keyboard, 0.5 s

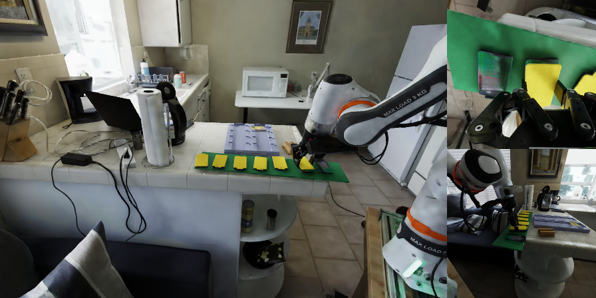R 312 424 727, -1 95 30, -100 1 -7, 48. Camera 460, 0 45 89, 100 -1 0

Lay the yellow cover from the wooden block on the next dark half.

> f1 w1 x40
